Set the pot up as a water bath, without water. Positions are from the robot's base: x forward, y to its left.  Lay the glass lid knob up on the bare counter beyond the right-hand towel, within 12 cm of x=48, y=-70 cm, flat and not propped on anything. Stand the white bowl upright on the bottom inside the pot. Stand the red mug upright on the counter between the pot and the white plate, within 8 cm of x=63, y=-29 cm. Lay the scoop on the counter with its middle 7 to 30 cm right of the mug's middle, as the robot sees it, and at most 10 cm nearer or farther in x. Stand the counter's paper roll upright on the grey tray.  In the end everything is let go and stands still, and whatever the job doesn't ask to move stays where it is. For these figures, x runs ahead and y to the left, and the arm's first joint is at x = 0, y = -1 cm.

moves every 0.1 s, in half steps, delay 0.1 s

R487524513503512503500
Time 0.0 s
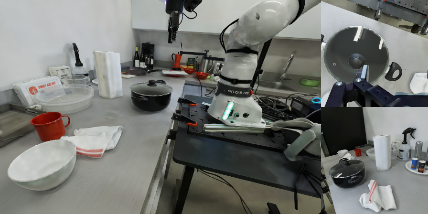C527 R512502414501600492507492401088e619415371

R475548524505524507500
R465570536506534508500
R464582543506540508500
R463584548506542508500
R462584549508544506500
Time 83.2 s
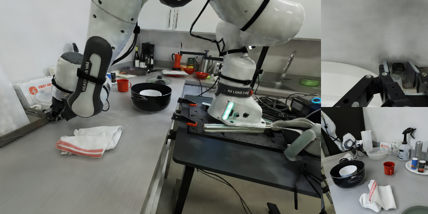C527 R387586377448582523460500408032e501463348

hold
hold
R500500500501496498468
R500498500501496498468
R500498500501498498471
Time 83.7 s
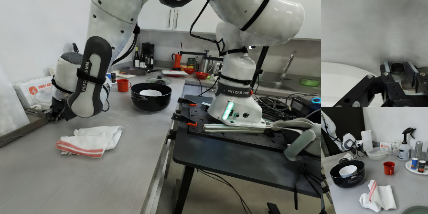C527 R387586377448582522460500408024e501463348

R502500501500498500481
R503500500500500500484
R501500498500500500485
R510492500500496500485
R517484501500492500490
R524476502500490500490
R530468501500490500490
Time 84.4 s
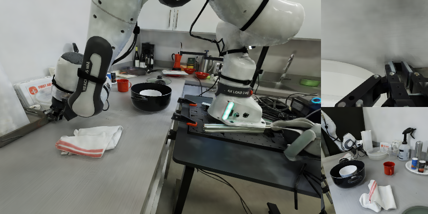C527 R387586377447582522463501407015e501463350

R527456502497490500490
R523448501497490500490
R518442497497486500490
R515442497499484502490
R513450485499488502490
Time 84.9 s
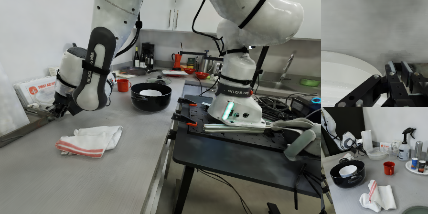C527 R389582377446582518470501405015e501457354

R510458469499492502490
R512460458
R514462452
R533430454
R549394463500504500490
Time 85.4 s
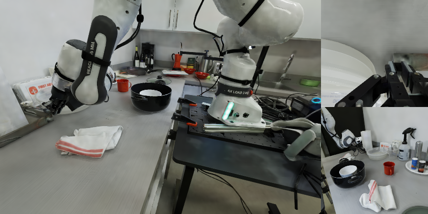C527 R389576373445582514475500403015e503451355

R573368490501510498490
R594356512500514497490
R587394517498514496490
R573434516497512495490
R554470513497510495490
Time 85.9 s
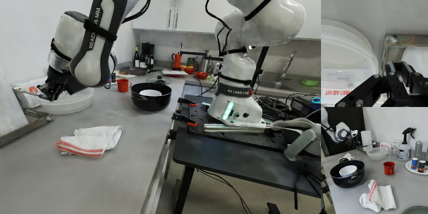C527 R395557370443581516474501403015e513438350

R538490511495508496490
R528494510497508497490
R521492507498506499490
R515488504
R510488500
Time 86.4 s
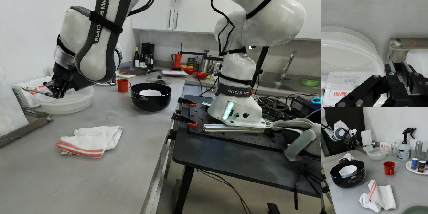C527 R400556372445582517471501404015e516434350

R506492499
R503496500
hold
hold
R496502502
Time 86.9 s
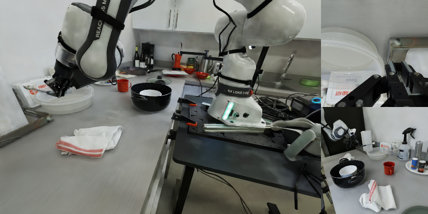C527 R401554371445582517470500404015e517432350

R497502500
R497502500
R497502500
R497502500
R497502500
R497502500
R497502500
R497502500
R497502500
R497502500
R497502500
R497502500
R511502525500502500490
R527500549
R542500571500506500490
R553496583
R560488581497504503490
R563484575496504502490
R565482569495502503490
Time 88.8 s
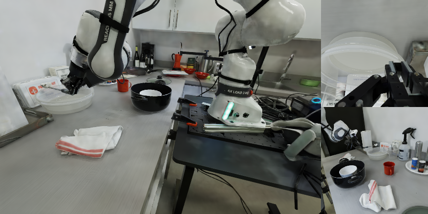C527 R407556386447582521466503406015e516431355

R564480563495502503490
R564480563
R563482562495500503490
R560482562495500503490
R557482566495500503490
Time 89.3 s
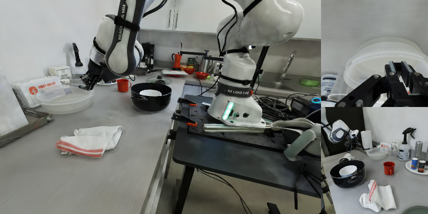C527 R417556402448582523462502407015e518427365

R555482566496500505490
R552482566496502505490
R549482566
R547484565496500505490
R543484567496500505490
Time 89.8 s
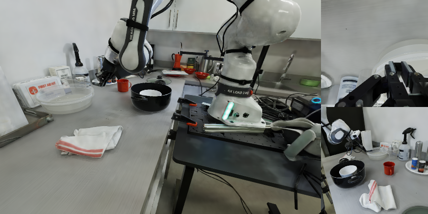C527 R425556418449583525459502409015e519424376

R542484568
R538484567496500505490
R535484568496500505490
R531486569496500505490
R528486570498500506490
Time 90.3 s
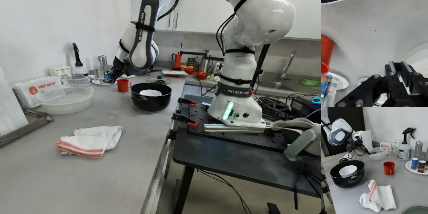C527 R433557435451583526457502410015e521423388

R523486573498502506490
R517486574498502506490
R514488574498500506490
R513490575498500506490
R514494577498502506490
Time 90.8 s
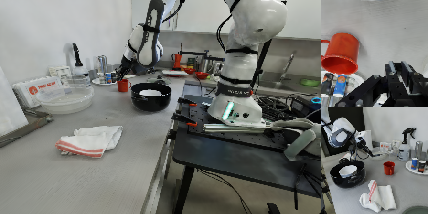C527 R439556451451583527454502411015e524424399

R513498578496502505490
R510502576
R509504577495502503490
R509506580495504503490
R509506580496506505490
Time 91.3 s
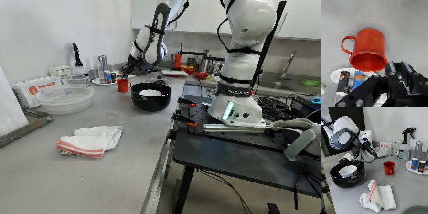C527 R444556468451582528453503412015e529425411

R508506579496506505490
R506508578495506503490
R504508576495506503490
R503506581496506505490
R505504582495506506490
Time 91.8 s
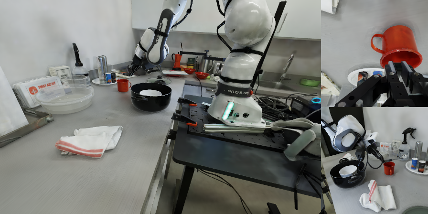C527 R449557486452583530450503413015e536428422

R505506582495504506490e550536572
R504506583496504505490
R504504586496504505490
R502504585
R502504585499500504490
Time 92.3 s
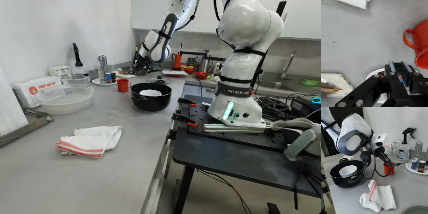C527 R453557502454583531446501416015e544433434

R501508587501500506490
R501514587501502506490
R498526581
R495536579499502504490
R488552571
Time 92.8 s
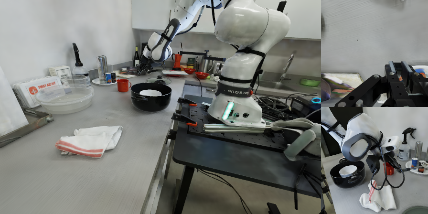C527 R458560519455583532444501417015e552441443

R485566563
R478578549
R475582536501498506490
R472564524501498506490
R473554517501498506490
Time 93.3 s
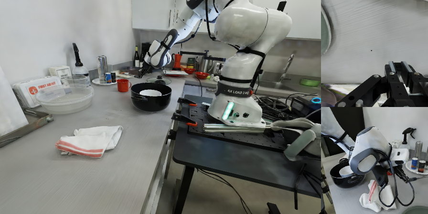C527 R459572529455584532443500418015e553454450

R471544513503498505490
R471538510503498505490
R474532507505496504490
R476526507505496504490
R479522506505498504490
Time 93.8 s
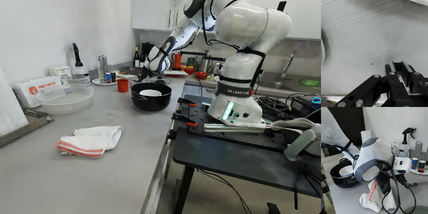C527 R458581530455584531443499418015e552463452

R481518505505498504490
R482516503505498504490
R482516500505498504490
R483516499505498504490
R484518497505498504490
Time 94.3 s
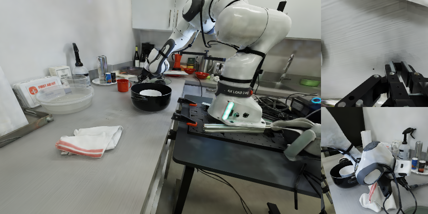C527 R457584532454583531443499418015e551466453

R485514496
R487510494
R487508494
R487506494
R487506494
